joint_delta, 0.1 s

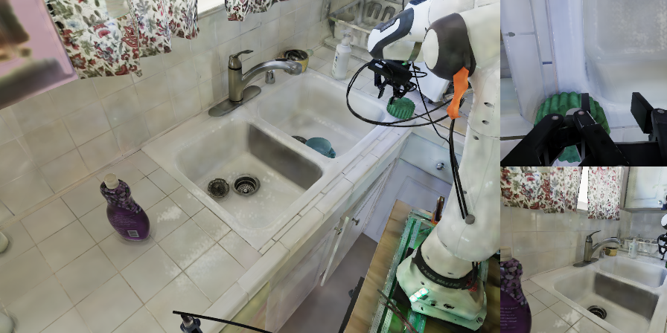R joints -17 18 -45 -116 15 134 36, 299 -534 73, 1 -9 -100, 96 -27 3, 45. Camera 206 568 761, 36 -58 -73, -85 -52 0

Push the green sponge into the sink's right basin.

R506517456527478453628499
